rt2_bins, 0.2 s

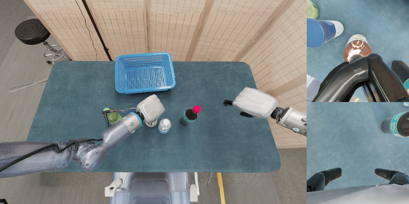R 447 -336 251, 1 0 -100, 53 85 0, 56, tips -12 93 120, -25 140 134, -27 83 82, -42 84 70, -57 82 62. L 440 6 186, -1 1 -100, 56 -83 -1, 29, tips 15 98 114, 33 125 133, 32 80 80, 45 82 66, 61 82 59. Camera 264 -8 740, 38 1 -92, 4 -100 1

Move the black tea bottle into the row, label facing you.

0 128 128 128 128 128 128 91 128 128 128 128 128 128 128 128 128 128 128 128 128 128 128 128 127 126 128 128 129 255 128 128 128 128 128 128 128 128 128 128 128 128 128 128 128
